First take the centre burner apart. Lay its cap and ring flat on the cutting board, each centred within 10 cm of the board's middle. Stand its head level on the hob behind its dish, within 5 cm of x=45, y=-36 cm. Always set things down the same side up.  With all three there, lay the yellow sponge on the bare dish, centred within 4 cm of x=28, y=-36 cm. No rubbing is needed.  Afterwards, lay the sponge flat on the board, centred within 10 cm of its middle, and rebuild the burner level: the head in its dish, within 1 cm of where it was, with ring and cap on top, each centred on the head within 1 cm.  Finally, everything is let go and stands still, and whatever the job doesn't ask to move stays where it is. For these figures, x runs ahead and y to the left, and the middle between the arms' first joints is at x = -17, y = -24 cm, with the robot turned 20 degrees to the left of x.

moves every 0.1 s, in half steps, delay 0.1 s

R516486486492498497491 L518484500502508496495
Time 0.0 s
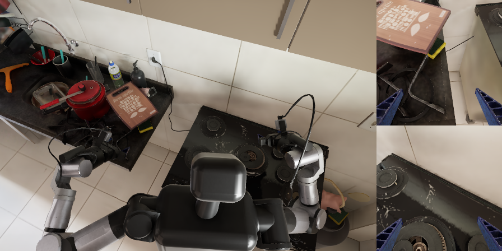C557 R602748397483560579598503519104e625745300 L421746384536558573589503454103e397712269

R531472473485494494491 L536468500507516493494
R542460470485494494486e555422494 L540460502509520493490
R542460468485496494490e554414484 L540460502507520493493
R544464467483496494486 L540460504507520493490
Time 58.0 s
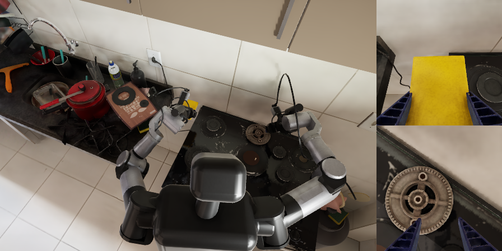C557 R617775418489588546597500522053e630703324 L487752445516561578598501478072e439737349

L213456490506414497500e444514464
L250462466506424497500e451510466
L296468453506436497500e459506471
L352474453506454497500e470504477
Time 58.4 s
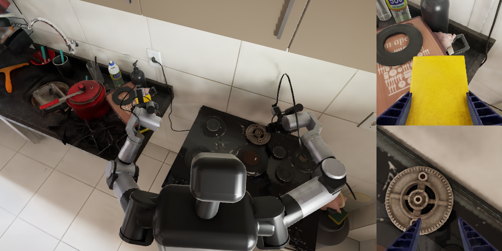C557 R617775418489588546597500522053e630703324 L435744440473557577594499534072e429740343

L415484468504472498500e483502486
L465494486500488500500e492500495
L492498497
L496498500
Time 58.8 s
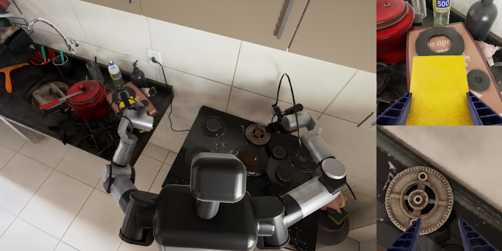C557 R617775418489588546597500522053e630703324 L425742436464556574589497545072e426740341

L494498497
L494500497
L496500498
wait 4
L498522504
L495544508
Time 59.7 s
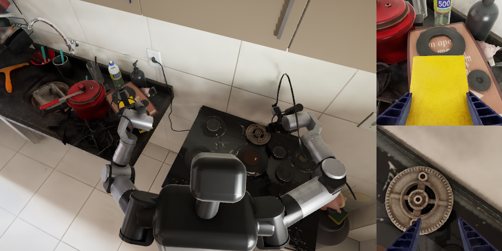C557 R617775418489588546597500522053e630703324 L423743436463556574589498545072e426741340

L497560510
L497560510
L499552506
L502548504
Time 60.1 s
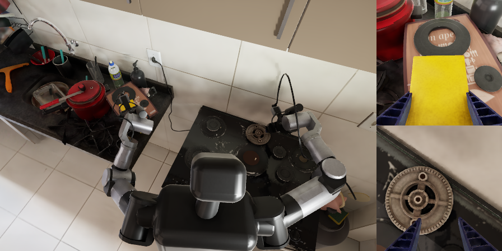C557 R617775418489588546597500522053e630703324 L423754438463556574589498545072e426745337

L502538502
L502532500
L502516500500500498522
L504508500500500498522
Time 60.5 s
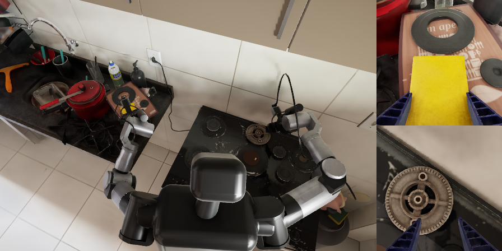C557 R617775418489588546597500522053e630703324 L422759438464556574589498545080e427747335

L504502502500500498514
L504502502
L504502502
L504502502
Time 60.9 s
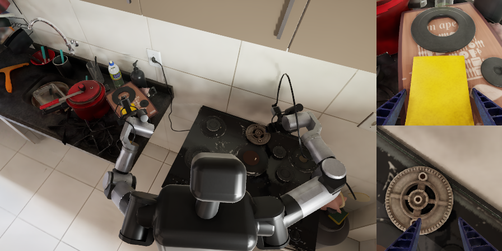C557 R617775418489588546597500522053e630703324 L423759438464557574589497545094e427747335

hold
L502476500
L500452500
L498434502
L498432500
L500458500
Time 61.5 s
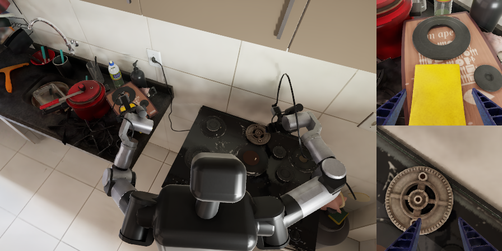C557 R617775418489588546597500522053e630703324 L423749438464557574589497545094e427744338

L498484500
Le490496497
hold
hold
